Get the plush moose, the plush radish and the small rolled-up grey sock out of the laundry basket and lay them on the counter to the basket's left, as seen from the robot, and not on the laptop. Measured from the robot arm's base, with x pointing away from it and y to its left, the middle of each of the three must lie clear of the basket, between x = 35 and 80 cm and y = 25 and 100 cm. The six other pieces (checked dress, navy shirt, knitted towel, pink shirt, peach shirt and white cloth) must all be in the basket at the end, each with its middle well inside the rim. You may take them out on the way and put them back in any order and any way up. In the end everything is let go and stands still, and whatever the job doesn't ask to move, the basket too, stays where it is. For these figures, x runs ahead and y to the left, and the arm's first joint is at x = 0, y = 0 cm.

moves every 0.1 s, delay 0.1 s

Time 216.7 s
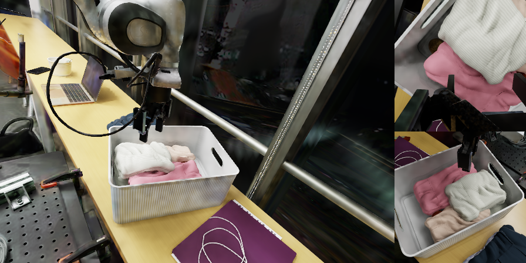C529 R483580375500600497540503591072e403457310

R503498504503500500500
R503498504503500500500
R503498503
R502498502
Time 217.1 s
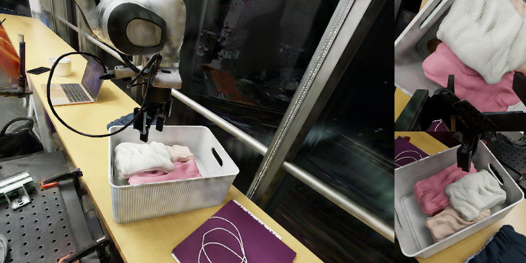C529 R483580376500600499540501591072e403457310

R500499502
R500499502
R499500502
hold
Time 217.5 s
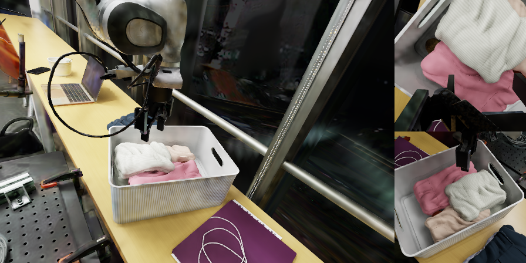C529 R484580376500600500540500591072e402457310

hold
hold
hold
hold
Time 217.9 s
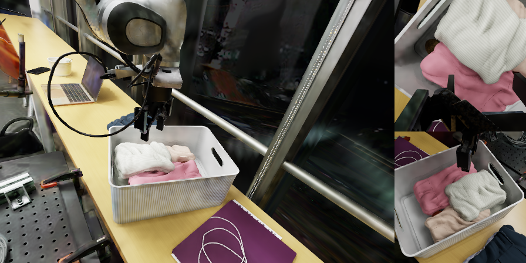C529 R483580376500600500540500592072e402457310

R498511501500500500507
R496521502500500500507
R494535503500500500505
R493546503
R493548504499499500500
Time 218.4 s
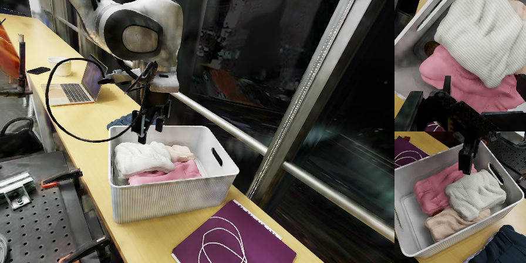C529 R482586376500600501540499592080e404458311

R495550504
R497547505
R499541504
R500536504
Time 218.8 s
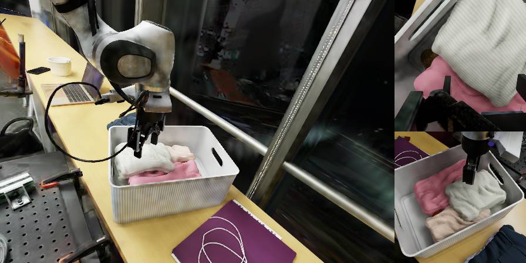C529 R480598377500600500539500592080e408461316

R501531504
R501522504
R501519504
R501517504
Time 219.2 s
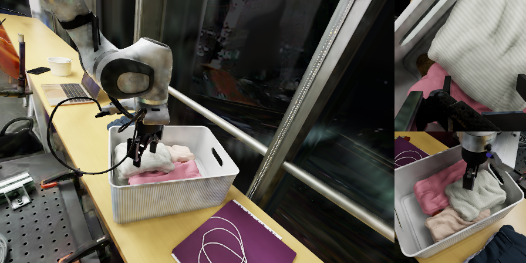C529 R480605377500600500538500592080e411463319

R501517504
R500514504
R500515504
R500515505
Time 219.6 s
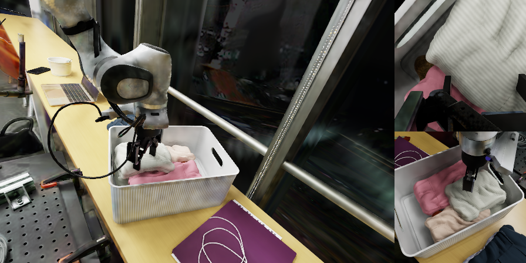C529 R480608376501600500538500592080e413464320

R500515505
R500516505
R501513505
R501510505
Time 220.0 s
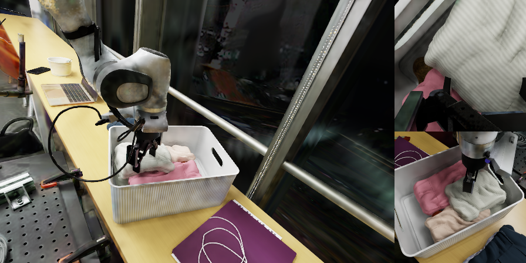C529 R480610376501600500539500592080e414465321

R501508505
R501506505
R501506505
R501506505
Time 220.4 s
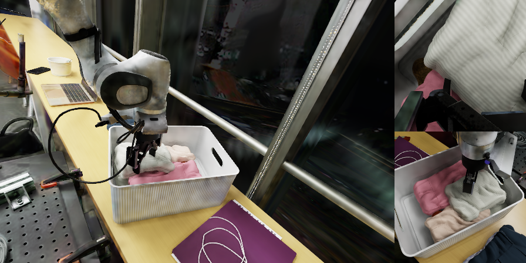C529 R480611376501600500539500592080e414466322

R501505505
R501503503
R501501502
hold
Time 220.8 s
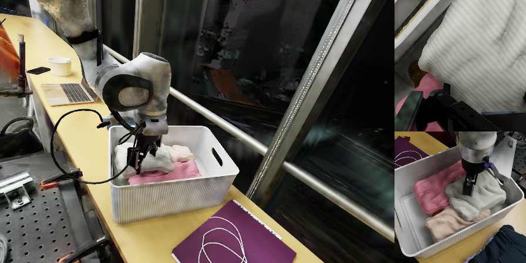C529 R480613378500600500538500592080e415467323

hold
R500498498
R500499498
R499499498
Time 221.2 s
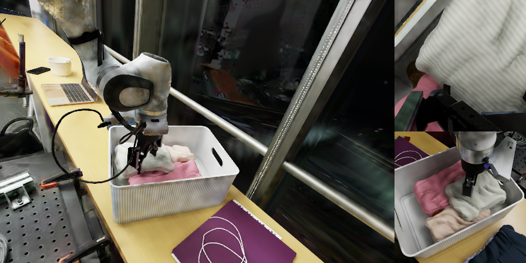C529 R480613378500600500539500592080e415467323

R499499498
R499499499
R499499499
R499499499
R499499499
R499499499
R499499499500500500460
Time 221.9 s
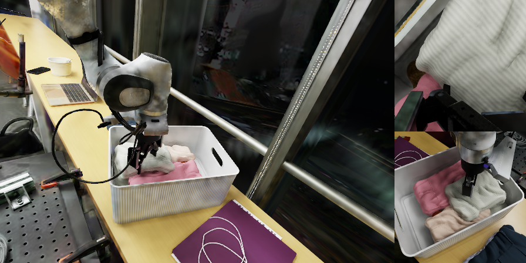C529 R480613378500600500539500592080e416467323

R499499498500500500460
R499499498500500500460
R499499498500500500460
R499499499500500500460
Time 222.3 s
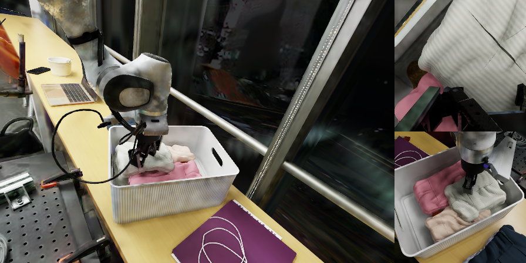C529 R480613378500600500539500592051e416467323

R499499500500500500460
R499499500500500500460
R499499500500500500460
hold
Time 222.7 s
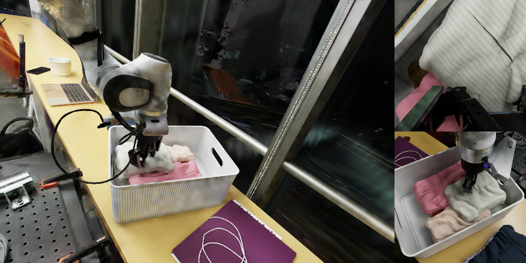C529 R480613378500600500539500592050e415467323

hold
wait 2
R499490500
R500481500
R500470499
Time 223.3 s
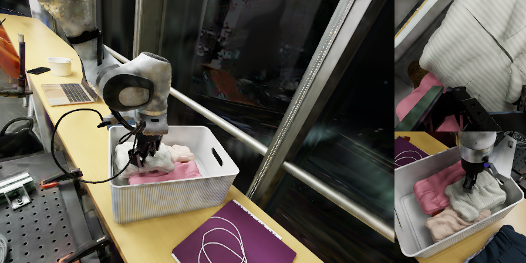C529 R480611378500600501539499592050e414466322

R499463498
R498448497499499501490
R497437497
R497425497499497501490
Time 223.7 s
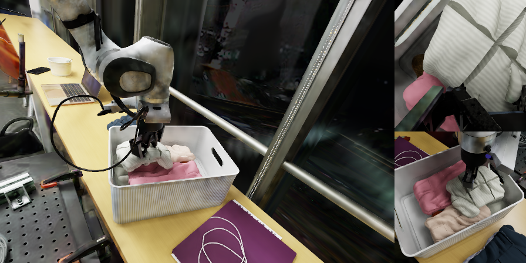C529 R480599378500600501539499592050e409461317

R498418498499496500490
R499439498499496500490
R500464498499497500490
R500487498498497501490
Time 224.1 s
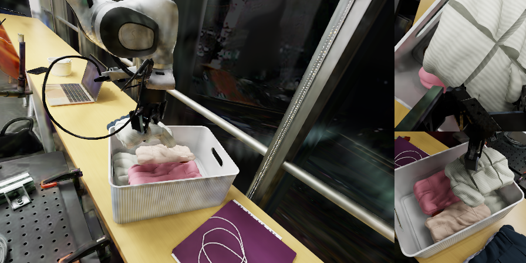C529 R480578378501600502539498592050e401456309

R501501499498497501490
R502506500498497501490
R503505500498497501490
R503504501
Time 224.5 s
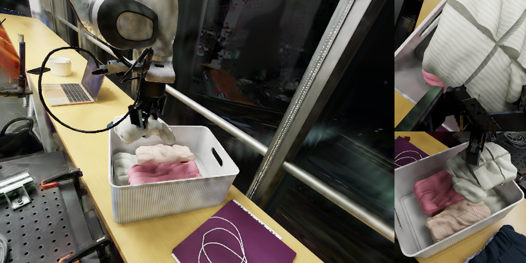C529 R479578377500600501538499593050e400456308

R503502502
R504500503
R504499502
R504499501
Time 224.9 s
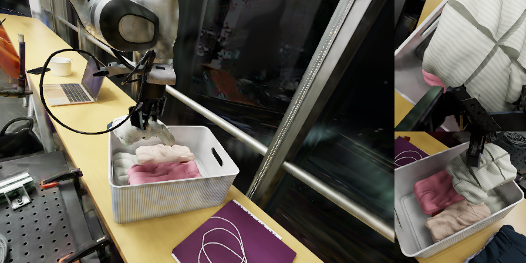C529 R479579378500600500536500593050e400456309

R502499500
hold
hold
hold
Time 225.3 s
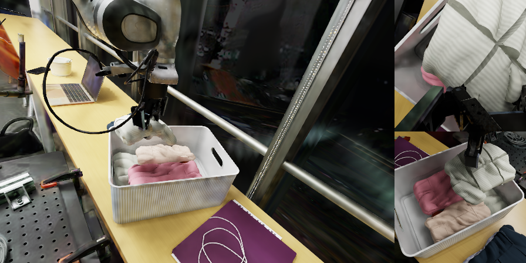C529 R480579378500600500536500593050e401456309

hold
R495480512500499500490
R492461524500498500490
R488460537
R484467544501498499490
R482479546
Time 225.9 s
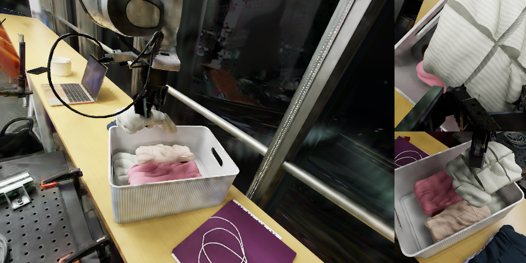C529 R478570387500600500532500595050e400456310

R485490535
R487498535500501500490
R489502538
R489503544499501500490
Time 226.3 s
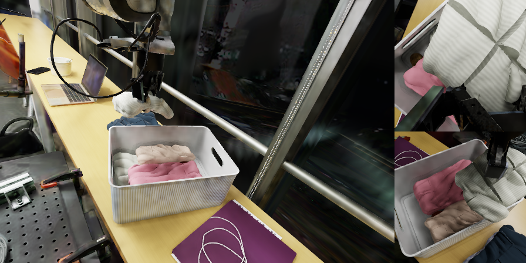C529 R473567397500600501530499595050e399457313

R491503538
R490502541499501500490
R490502543
R489501547500501500490
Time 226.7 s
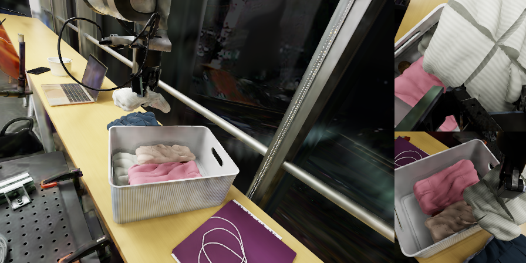C529 R469567409500600500528500596050e402459319

R491501539
R491502541
R490502542500501500490
R489501547
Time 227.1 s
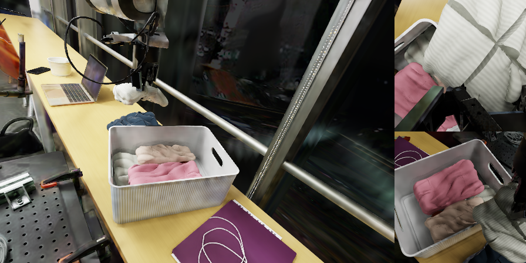C529 R466567420500600500526500596050e404463325

R490501540
R490503542500501500490
R490505544
R489507548500501500490
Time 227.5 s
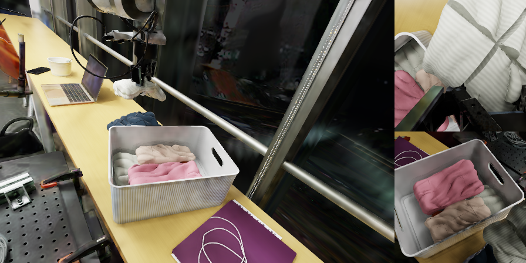C529 R462567432500600500524500597050e405467331

R491507541
R492518536500501501490
R494529531500500501490
R495537529
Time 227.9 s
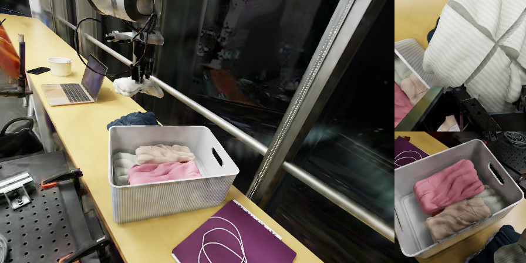C529 R459571442500600500522500597050e407472338

R497531524
R499535519501501500490
R501538515
R502543512503501499490
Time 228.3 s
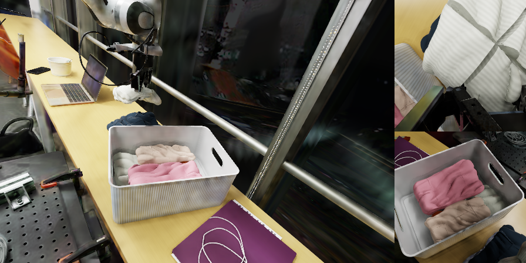C529 R458582445499600497520503598050e409478344

R502537510503501499490
R503539506503501499490
R504539502503501499490
R505538499503501499490
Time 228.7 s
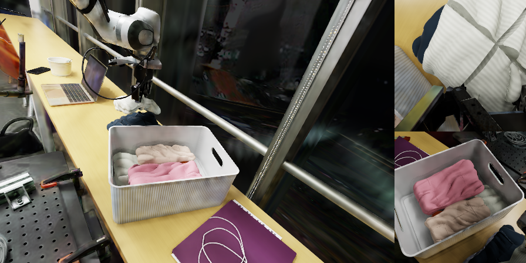C529 R459594446499600497520503598050e411483347

R505530498503501500490
R506526497503501500490
R506521497504501500490
R506518496504501500490
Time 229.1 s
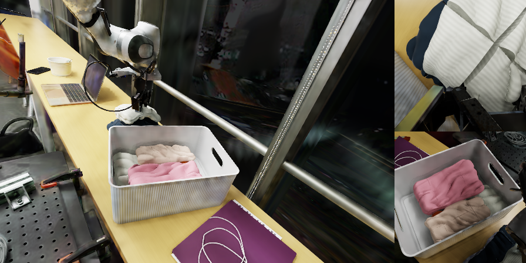C529 R460603445500600497520503598050e413486349

R505515496503501500490
R504513497503500500490
R503511498503500500490
R503511498504500500490
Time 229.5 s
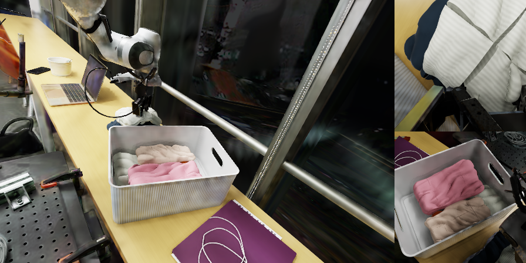C529 R461607444500600497520503598050e414487350

R503511498504500500490
R503511498503501500490
R503510498503501500490
R503508499503501500490
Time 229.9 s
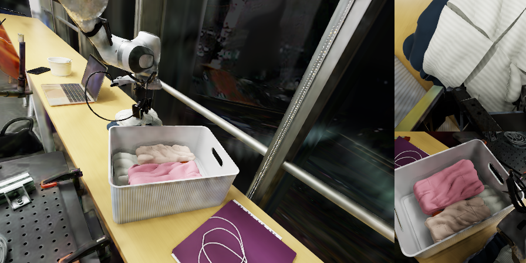C529 R461609443500600497520503598050e414488350

R502506500503501500490
R502505500503501500490
R502504500504500500490
R502504501504501500490
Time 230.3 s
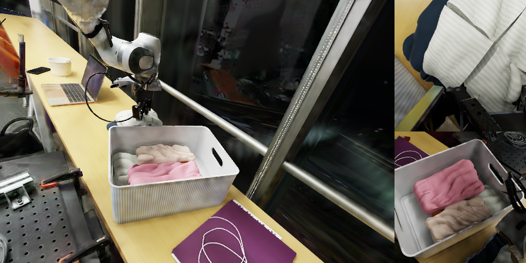C529 R462610443500600497520503598050e414488350

R502504500503501500490
R500503499
hold
R498500500
